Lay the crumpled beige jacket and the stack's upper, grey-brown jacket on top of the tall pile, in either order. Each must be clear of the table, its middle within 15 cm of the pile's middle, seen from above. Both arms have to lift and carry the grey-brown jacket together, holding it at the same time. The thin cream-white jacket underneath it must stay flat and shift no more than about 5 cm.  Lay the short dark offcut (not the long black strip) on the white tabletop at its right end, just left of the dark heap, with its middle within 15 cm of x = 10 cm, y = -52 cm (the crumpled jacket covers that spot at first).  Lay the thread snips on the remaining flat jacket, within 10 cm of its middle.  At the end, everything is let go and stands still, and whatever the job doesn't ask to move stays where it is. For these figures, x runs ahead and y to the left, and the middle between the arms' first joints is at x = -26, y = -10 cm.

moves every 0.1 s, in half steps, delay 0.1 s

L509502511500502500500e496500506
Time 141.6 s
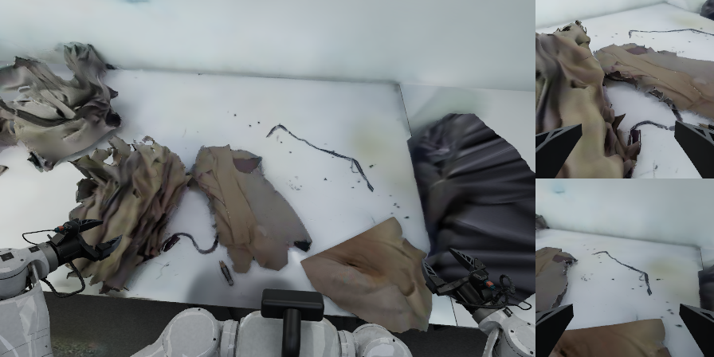C555 R617710335470526592595499532089e598723215 L387710354545557569583500445090e397693244

L535508539502508498500e486502523
L577518574502516494500e474502548
L619528601501524492500e467504572
L658536614499530490500e463506596
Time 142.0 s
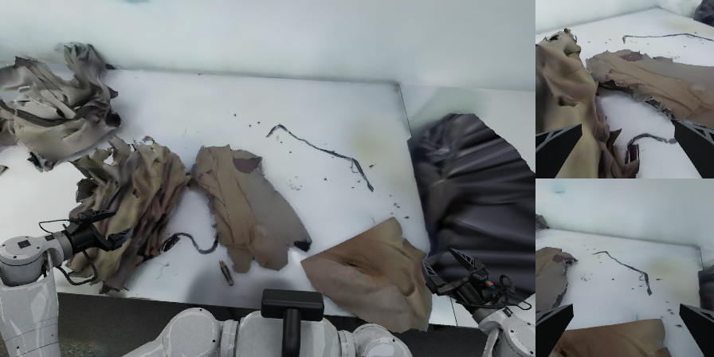C555 R617710335470526592595499532089e598723215 L397712365551554567580500440090e394693251

L697544610497534488500e466508612
L730550595495538488500e473510624
L750554566493538487500e483512631
L758556533489538487500e494514632
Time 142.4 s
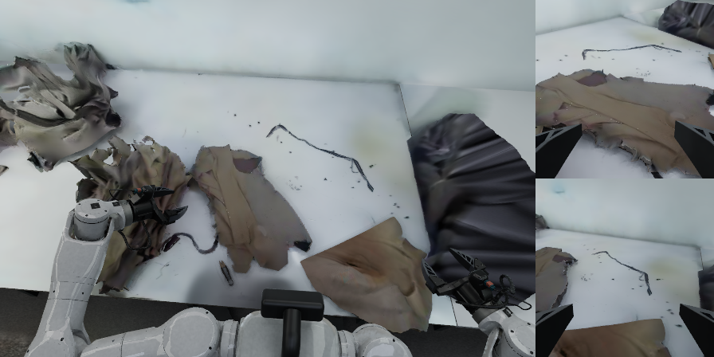C555 R617710335470526592595499532089e598723215 L436720386569550553564493424090e388695272

L751556498485538487500e507516629
L733548471485534491500e517514622
L702544452486530495500e522514606
L667542440486526495500e526514586
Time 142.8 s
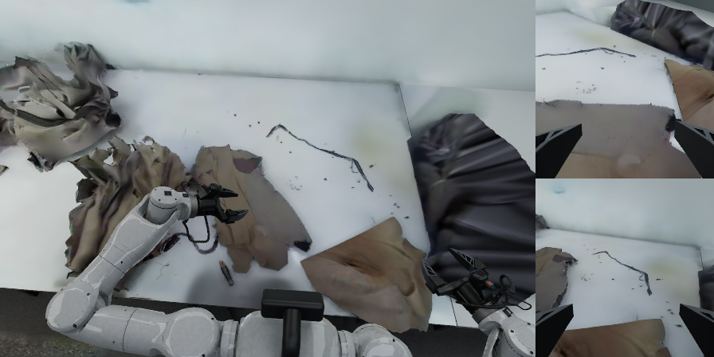C555 R617710335470526592595499532089e598723215 L484730386582548531545481413090e389698296

L620534445488520497500e523512564
L571520463492512499500e515508537
L527508484e507502517
L506504494
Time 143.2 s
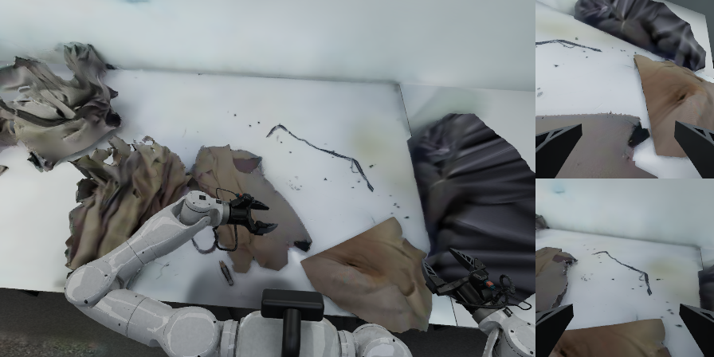C555 R617710335470526592595499532089e598723215 L505736378586548519534474410090e393700308

hold
hold
hold
L508498499e504500506
L530498494496504498500e510498523
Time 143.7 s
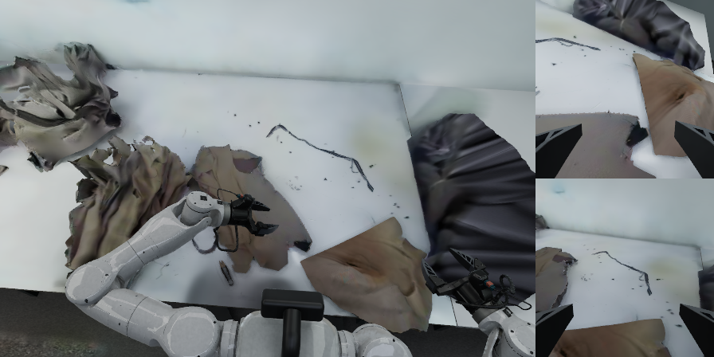C555 R617710335470526592595499532089e598723215 L505736377585549518534474410090e394700310

L561502486490510495500e523494548
L586506480488512497500e537490569
L602512471486514503500e550480582
L611522460483516507500e566468591
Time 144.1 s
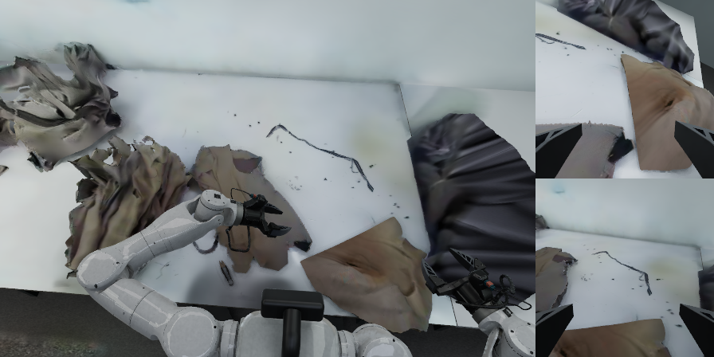C555 R617710335470526592595499532089e598723215 L518737374587548510529466410090e399698319

L610536454483516515500e582454592
L600550449484516523500e594442587
L584562452488514531500e605432576
L561574460493508538500e610426560
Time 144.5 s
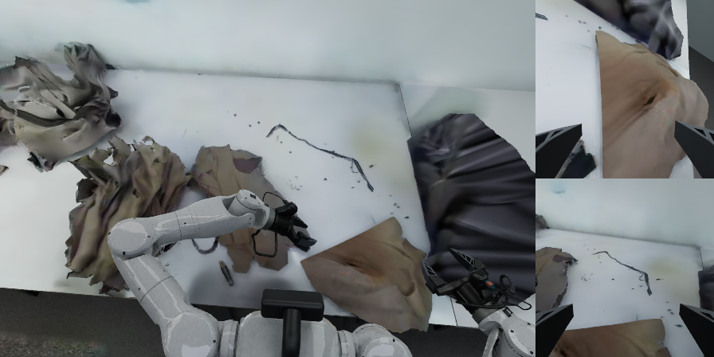C555 R617710335470526592595499532089e598723215 L539746365581558495525457413090e415689336

L536580471499504542500e609422544
L513578485503502542500e606426528
L496570502507500539500e597432513
L485556511510498533500e582444504
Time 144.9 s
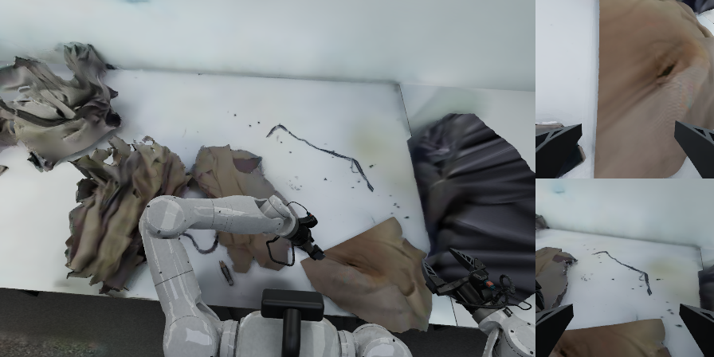C555 R617710335470526592595499532089e598723215 L545762360561578492535464414090e436675344

L483540515510498527500e562458498
L489522511507498517500e538476497
L496506506504500506500e516490499
hold
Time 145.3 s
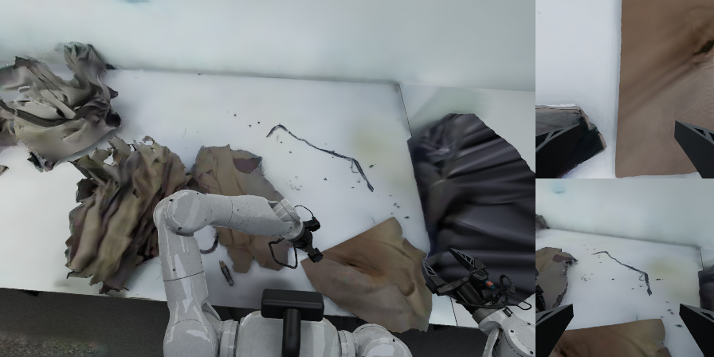C555 R617710335470526592595499532089e598723215 L542769362549587497542474413090e447668344

hold
hold
hold
L512502503500500500460
L522504504500500500460
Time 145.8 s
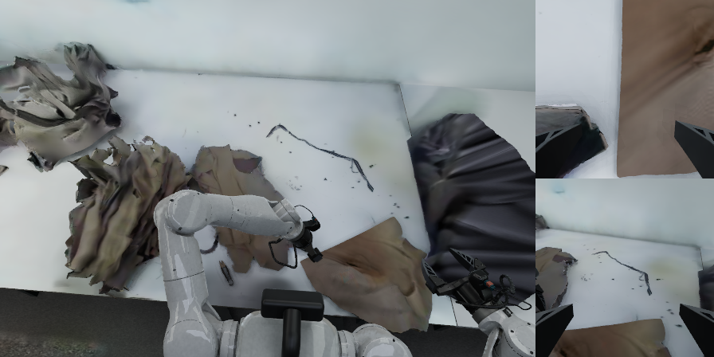C555 R617710335470526592595499532089e598723215 L543769363548587498542475413083e448667344

L528504502498502500460
L522504500498502500474
L512510499500500500486
L504518496
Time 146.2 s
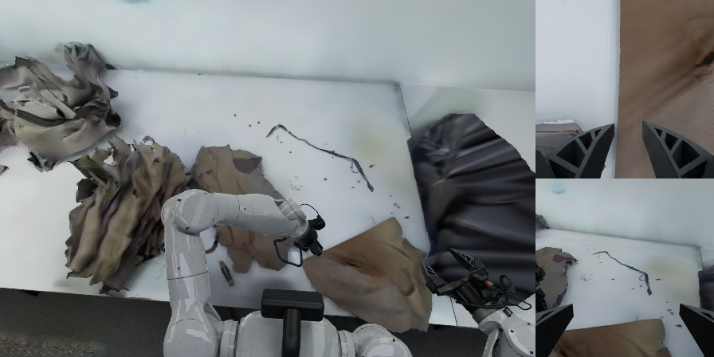C555 R617710335470526592595499532089e598723215 L547770364548587497541475412032e451668345

L502520498
L500520498
L500518498
L500518498
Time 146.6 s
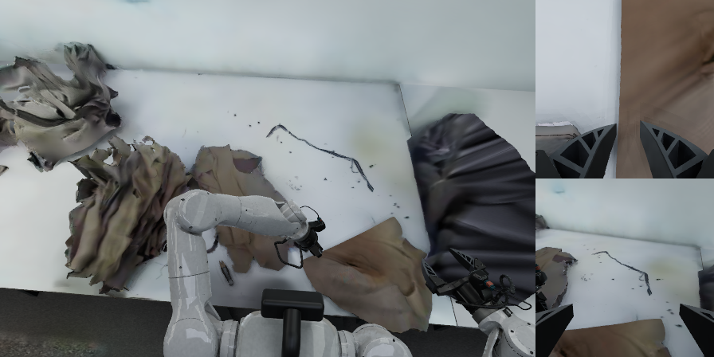C555 R617710335470526592595499532089e598723215 L547773363548588497541475412030e452670346

L500516500
L500510498
L500508498
L500510498
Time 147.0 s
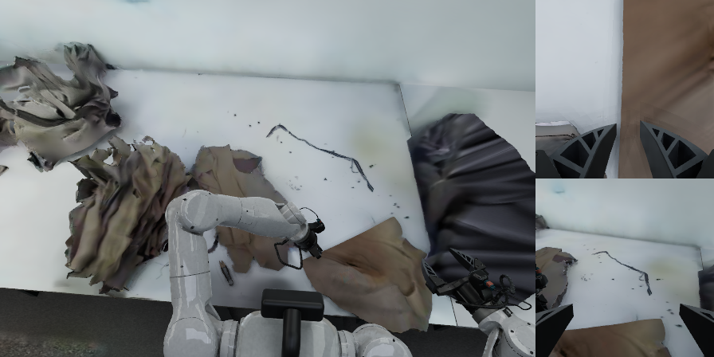C555 R617710335470526592595499532089e598723215 L547775363548588497541475412030e453671347

L500512498
L500512500
L500512500
L500512498
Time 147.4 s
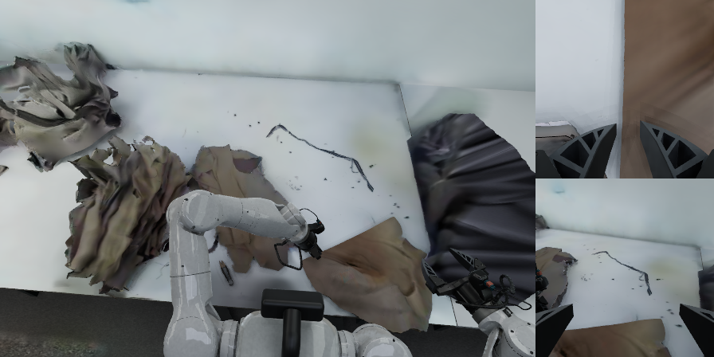C555 R617710335470526592595499532089e598723215 L547777363548588497541475412030e453672347

L500510498
L500510498
L500510498
L500510498
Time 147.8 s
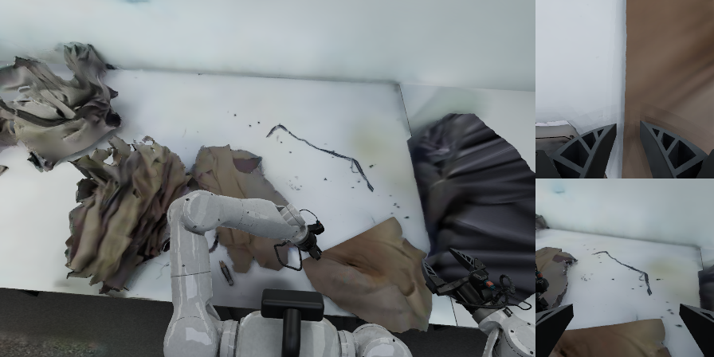C555 R617710335470526592595499532089e598723215 L547779363548588497541475412030e453673347

L500512500
L502510498
L500506498
hold
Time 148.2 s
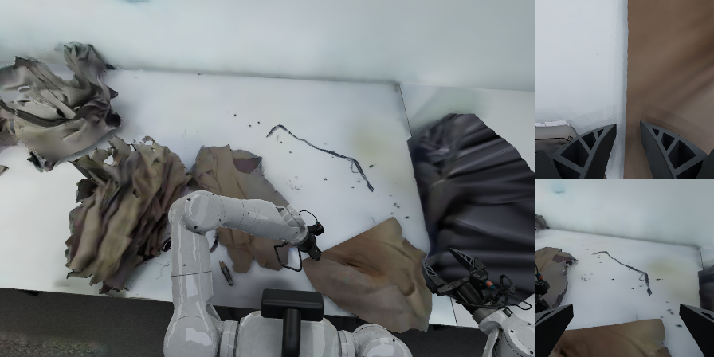C555 R617710335470526592595499532089e598723215 L547780363548588497541475412030e454674348

hold
hold
L500504498
L500508498
L500506500
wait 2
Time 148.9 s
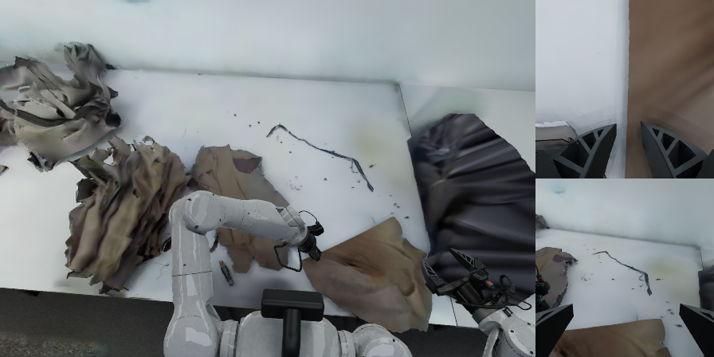C555 R617710335470526592595499532089e598723215 L547781364548587497541475413030e454675348

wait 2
L500504498
L500508498
L500506498
hold
L498502498
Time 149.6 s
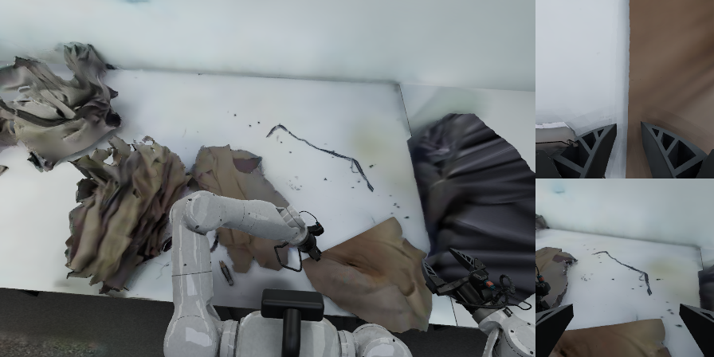C555 R617710335470526592595499532089e598723215 L547781364549587497541475413030e454675348

L498502498
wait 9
L498504498498500500470
L498504498498500500470
L496506506502500502484
L493506508502498504491
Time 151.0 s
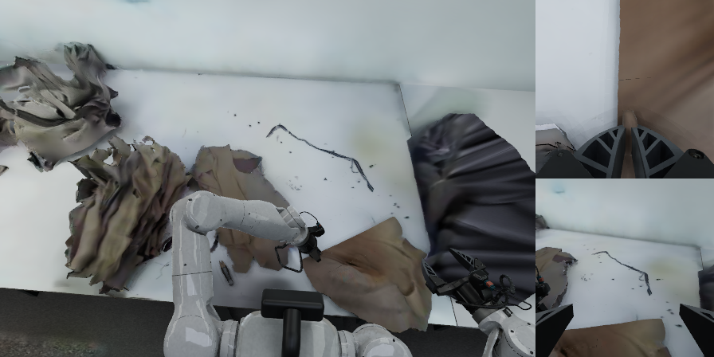C555 R617710335470526592595499532089e598723215 L548781362549587496540473413009e454676348

L491506507502498502491
L491508507502500502491
L491508507
L491508507
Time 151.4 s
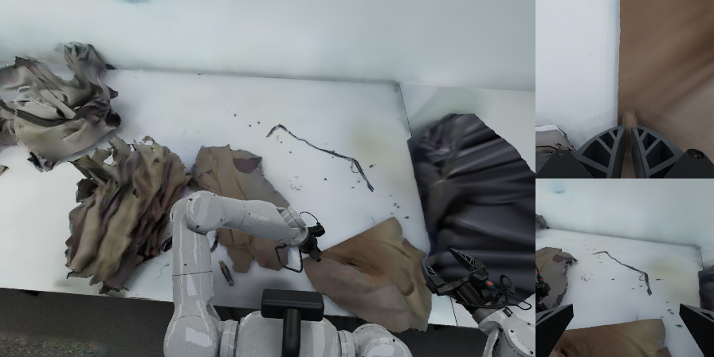C555 R617710335470526592595499532089e598723215 L548781362549587496540473412009e454676348

L491508507
L492508505
L492508505
L492506505
L492506505
L492508505
L492508505
L492506505
L492506505
L492508505
L492508505
L493502508e500498500
L503490512506504500491e502494498
L515470521512512497491e504484494
L530444526519520493491e507474492
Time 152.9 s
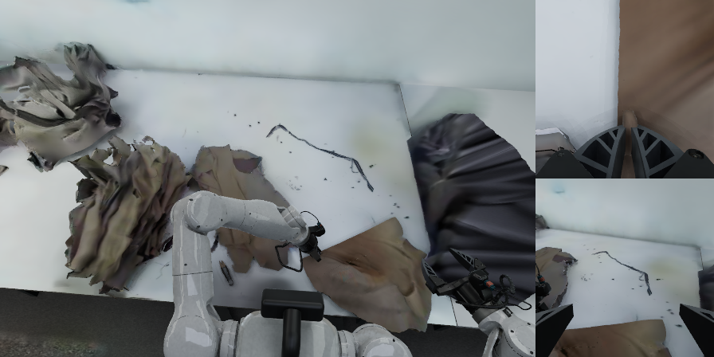C555 R617710335470526592595499532089e598723215 L549781363549587496538475411009e455675348

L544420529525526492491e509466489
L552404530529532490491e513460485
L554390528531536492491e515454481
L552382526534538494491e516450477
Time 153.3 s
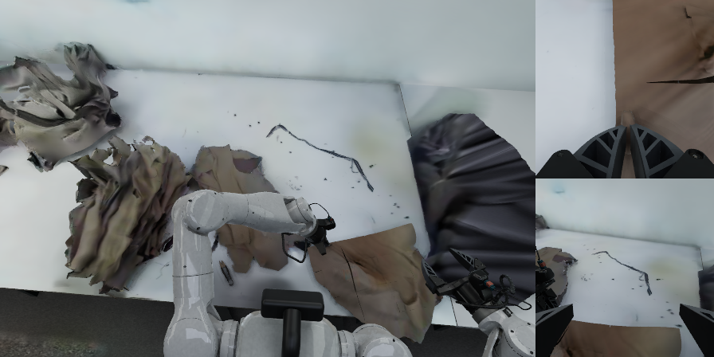C555 R617710335470526592595499532089e598723215 L557766368553585500517489402009e457669346

L552372526540540497491e516446471
L546368523544540501491e518444467
L541362519546540505491e519442463
L535358517547538509491e519442459
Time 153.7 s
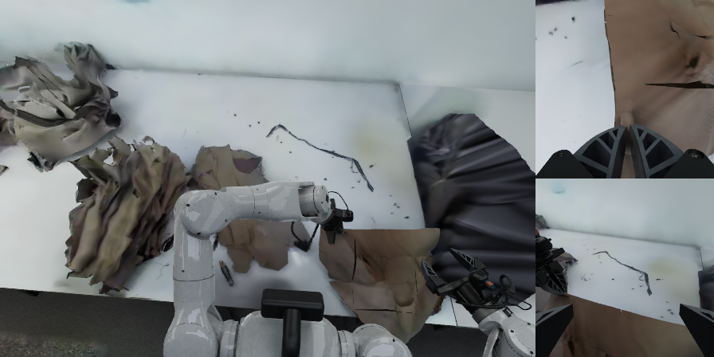C555 R617710335470526592595499532089e598723215 L565744371553585507487516402009e461659340

L529356516549534512491e519442455
L523354514551532514491e518442451
L517354511553526516491e518446447
L513354509553520518491e518450445
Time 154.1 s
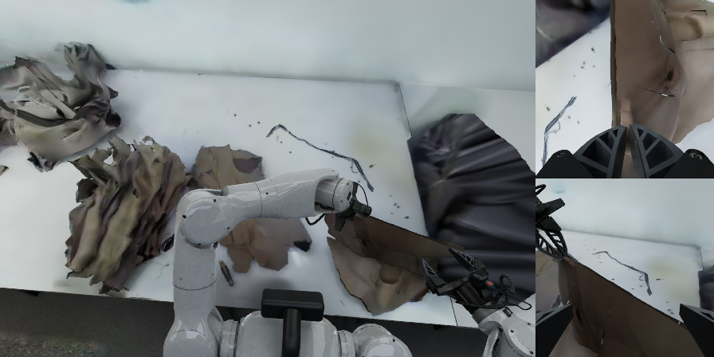C555 R617710335470526592595499532089e598723215 L569718374546586524460544419009e465649332

L510352505551516518491e518452445
L506352500549510516491e516456443
L502354496547506515491e514460443
L499360490545502513491e514466445
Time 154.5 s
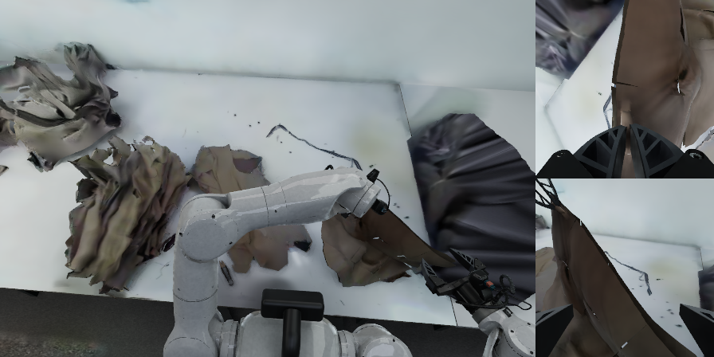C555 R617710335470526592595499532089e598723215 L569692375537580548445560442009e468640322

L497366486543500509491e510470449
L497376480538498507491e509474453
L498388478534496504491e509478457
L498402478528496502491e507482460
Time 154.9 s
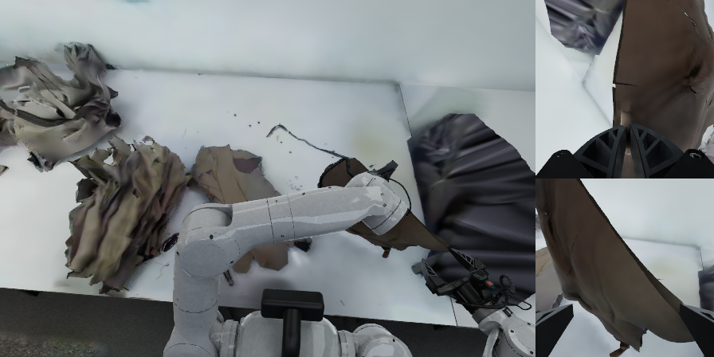C555 R617710335470526592595499532089e598723215 L568669372529567569439568460009e471635313

L498420478522498502491e504486468
L497436484518498499491e502490476
L499458488512498499491e501494484
L501476492e501496490
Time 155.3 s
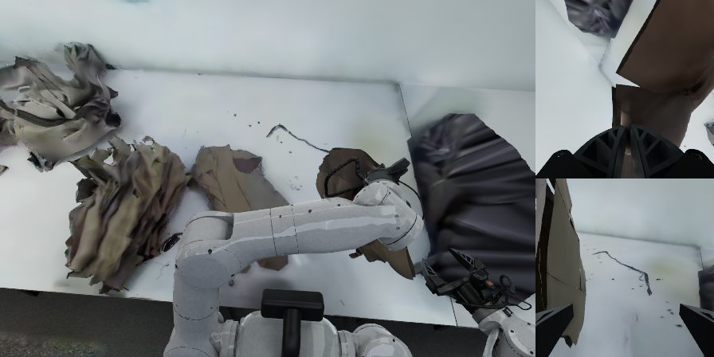C555 R617710335470526592595499532089e598723215 L567657369526558577438572468009e473633308

L500484496
L500486498
L500486498
L500486498
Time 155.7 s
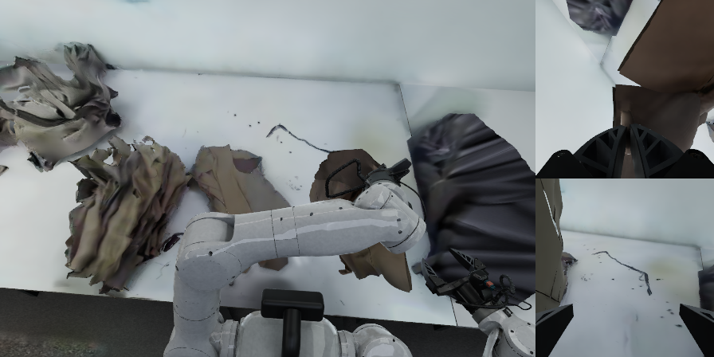C555 R617710335470526592595499532089e598723215 L567656369526557578438572468009e473632307

L500486498
L500488498
L500492500
L500496500
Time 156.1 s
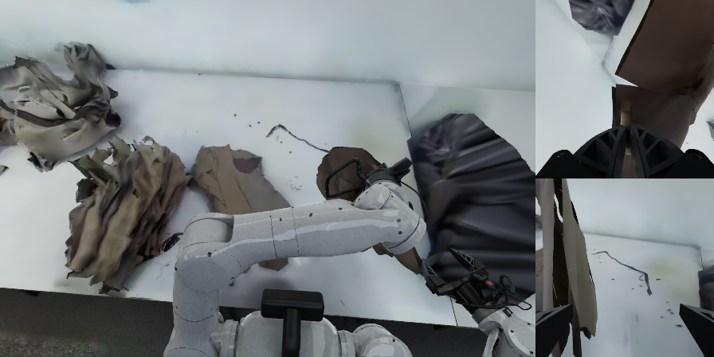C555 R617710335470526592595499532089e598723215 L567654369526556579439573469009e473632307

hold
hold
hold
hold
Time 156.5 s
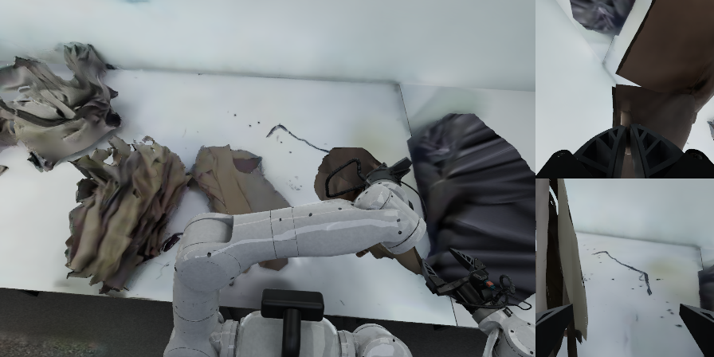C555 R617710335470526592595499532089e598723215 L567654369526556579439573469009e473632307

hold
hold
hold
hold
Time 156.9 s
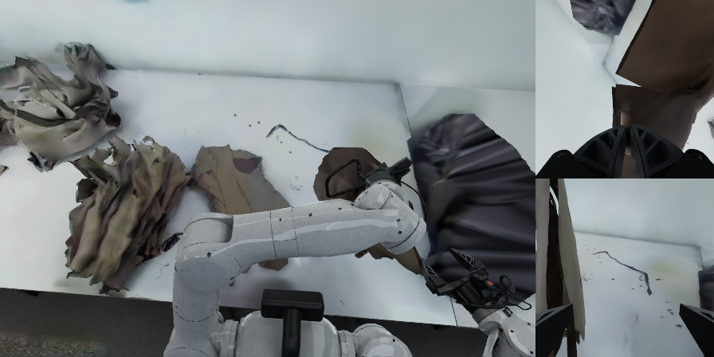C555 R617710335470526592595499532089e598723215 L567654369527556579439573469009e472632307

hold
L496500506498498500491e498500502
L480500525498492500491e496500502
L456500553498486500491e490500503
L432502577498478498491e484500505
L407496596498470498491e481500507
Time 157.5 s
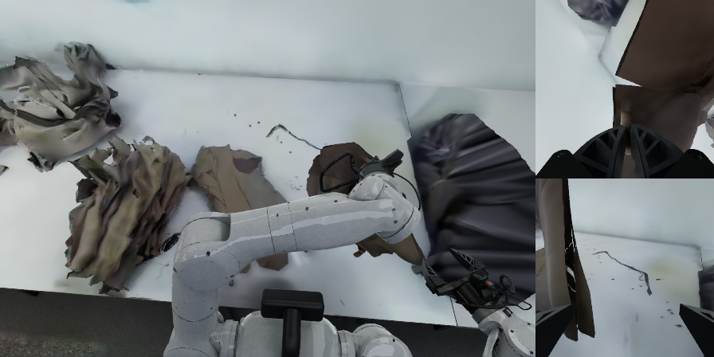C555 R617710335470526592595499532089e598723215 L561654376521556580441573464009e471632307

L382496610496464498491e479500507
L357498618494458496491e475500508
L331498620496454496491e471500508
L307498614496450496491e467500508
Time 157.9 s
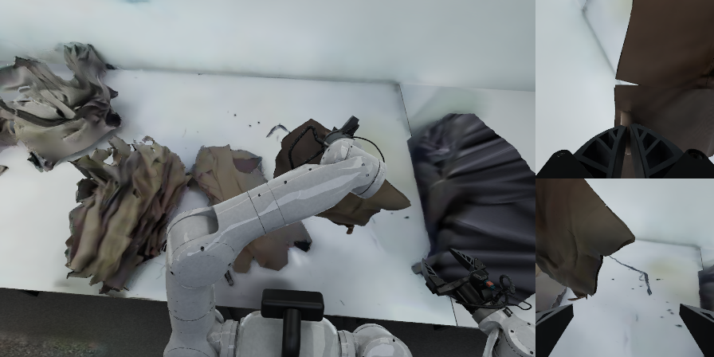C555 R617710335470526592595499532089e598723215 L536654398501558581455573449009e467632309

L286498607496448494491e463502509
L267500593496446494491e461502507
L250502574496444494491e461502507
L244504552497444492491e460504505
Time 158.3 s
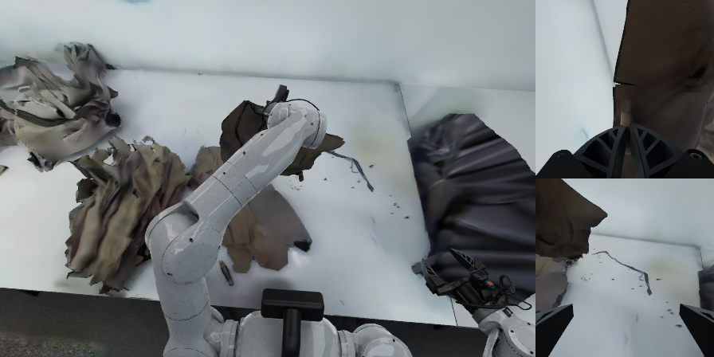C555 R617710335470526592595499532089e598723215 L491654419474561575480573434009e459632310

L241506529497444492491e460504505
L241506507498444494491e460506505
L249510484498446494491e460506503
L262514463498448496491e462506501
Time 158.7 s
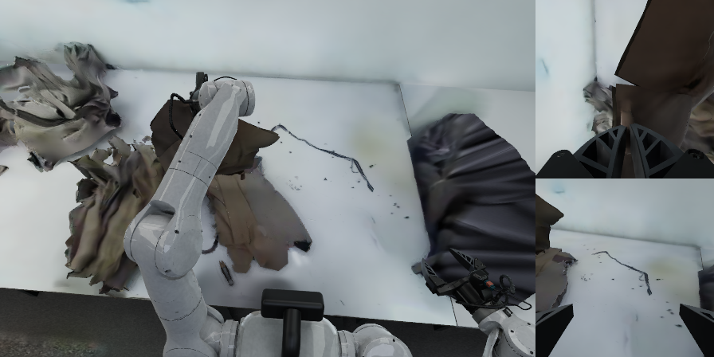C555 R617710335470526592595499532089e598723215 L439655423450564559511572431009e451633311

L277510448498450496491e464506499
L300508437498456496491e466508500
L320510433498460498491e468506500
L347512431500464500491e472506498
